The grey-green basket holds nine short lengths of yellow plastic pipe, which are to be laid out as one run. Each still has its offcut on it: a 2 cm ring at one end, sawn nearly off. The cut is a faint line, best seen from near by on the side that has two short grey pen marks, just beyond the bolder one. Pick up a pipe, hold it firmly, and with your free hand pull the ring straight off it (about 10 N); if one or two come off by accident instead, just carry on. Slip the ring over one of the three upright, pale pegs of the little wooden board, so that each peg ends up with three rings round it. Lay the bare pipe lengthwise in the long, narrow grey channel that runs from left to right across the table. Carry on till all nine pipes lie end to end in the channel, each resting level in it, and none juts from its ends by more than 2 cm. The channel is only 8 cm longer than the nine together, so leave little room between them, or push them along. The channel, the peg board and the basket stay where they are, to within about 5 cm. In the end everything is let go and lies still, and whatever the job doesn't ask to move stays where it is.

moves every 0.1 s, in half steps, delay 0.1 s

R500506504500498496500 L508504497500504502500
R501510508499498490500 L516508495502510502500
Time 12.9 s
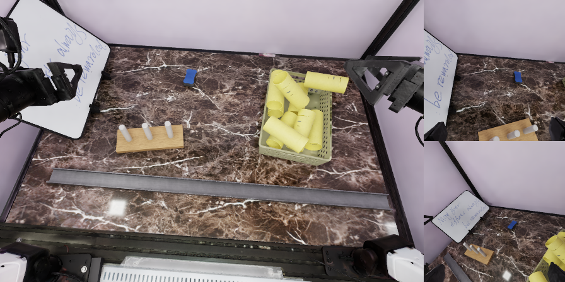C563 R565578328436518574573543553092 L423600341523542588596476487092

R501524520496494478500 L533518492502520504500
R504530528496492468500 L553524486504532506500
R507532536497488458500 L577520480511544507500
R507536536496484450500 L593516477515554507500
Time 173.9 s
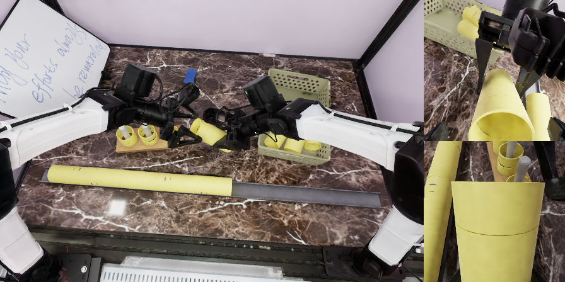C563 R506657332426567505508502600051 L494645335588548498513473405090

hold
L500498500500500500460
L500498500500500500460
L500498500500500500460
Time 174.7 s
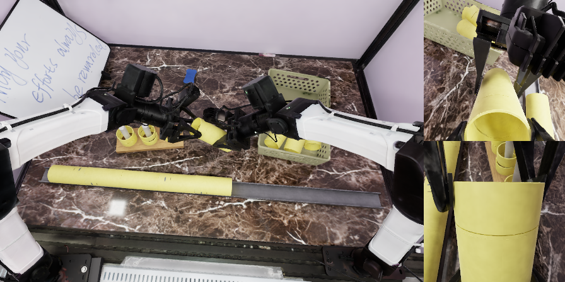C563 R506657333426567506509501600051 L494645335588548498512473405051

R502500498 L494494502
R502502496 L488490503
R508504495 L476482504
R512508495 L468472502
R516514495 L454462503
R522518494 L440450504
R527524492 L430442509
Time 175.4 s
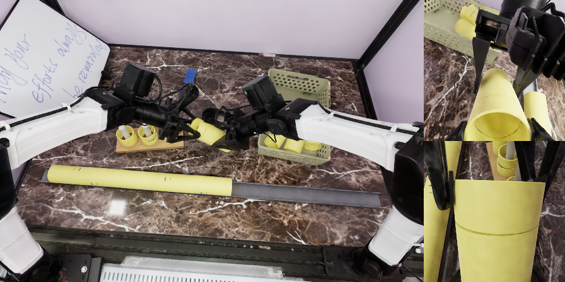C563 R505656333425565506508500600051 L493644334588548496511472405051

R539532491 L423436512
R557534484491502489490 L419442516503496508490
R573536479488506479490 L417452522503492516490
R570502467492504475490 L443466516506494524490
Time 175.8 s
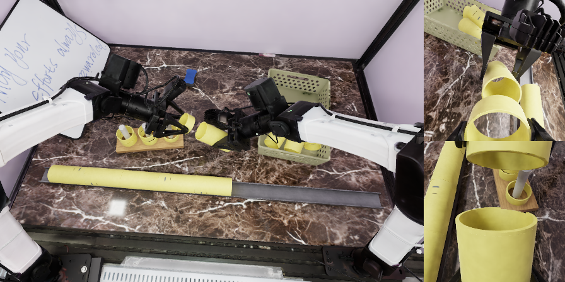C563 R508657332424565505507501600051 L482640338586550498515470406051

R567474453496502468490 L468480504506498532490
R557476458496500472490 L480488497506500528490
R557474456496500466490 L484500499504500530490
R555472454495500462490 L486516499502498534490
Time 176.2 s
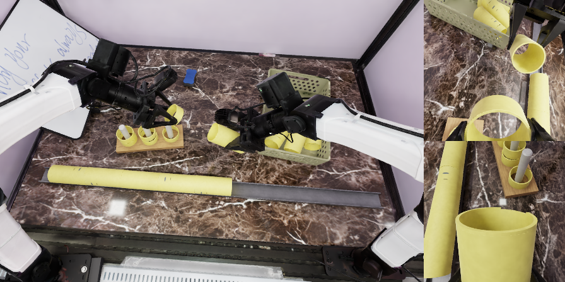C563 R516650328430572505508500600051 L478638340579561502521475405051

R560466447495500458490 L486522503501498536490
R571472435494500452490 L485530509501496544490
R583486428494500446490 L481536513502494550490
R572508443495500454490 L483528509501496540490
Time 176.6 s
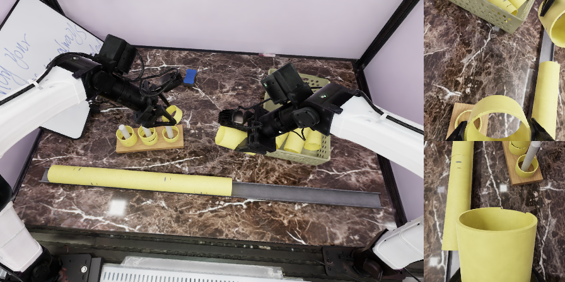C563 R522642321442582505507499600051 L477641342567574504528480406051

R572542445493500454490 L480526505501496540490
R570566449495500454490 L476524506501496540490
R569574451495500454490 L479520510501496538490
R566590443495500454490 L481522509501496540490
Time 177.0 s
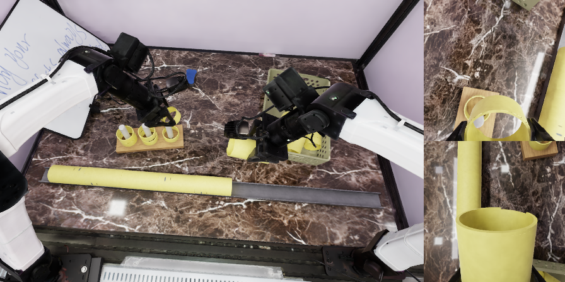C563 R529645314457590503506499600051 L475645344552585506533486407051

R562594445495500456490 L478526506499496540490
R556592450495502460490 L478524506499496538490
R546572465498502468490 L482516501498496530490
R532560474500504474490 L482512501498496528490
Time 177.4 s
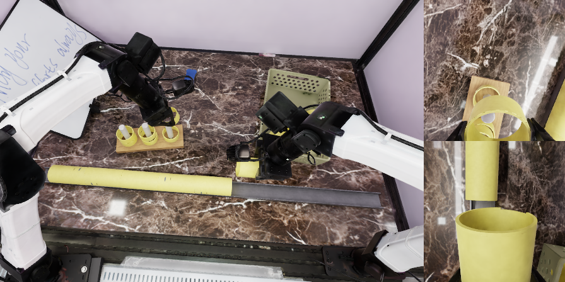C563 R535656306472596500504501600051 L473649346537593507536493407051

R523556480500504478490 L482508501500494524490
R518558479501504480490 L486506501500494524490
R518558479499504480490 L488508499499496520490
R521556480497506482490 L490504499499496518490
